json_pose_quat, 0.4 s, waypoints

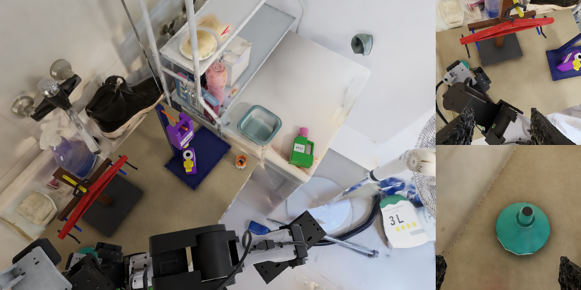R 265 318 134, 49 53 -69, 72 -69 -3, 85. L 192 214 494, 62 -6 -78, 5 -99 12, 44. Camera 71 30 987, 32 -23 -92, -58 -81 0
{"right": {"position": [0.265, 0.318, 0.134], "rotation": [0.165, -0.848, -0.354, -0.358], "gripper": 0.085}, "left": {"position": [0.192, 0.214, 0.494], "rotation": [0.050, 0.943, 0.046, 0.327], "gripper": 0.044}}

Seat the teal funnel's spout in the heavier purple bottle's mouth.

{"right": {"position": [0.282, 0.316, 0.121], "rotation": [0.141, -0.855, -0.345, -0.361]}, "left": {"position": [0.200, 0.229, 0.515], "rotation": [-0.007, 0.926, 0.042, 0.374], "gripper": 0.043}}
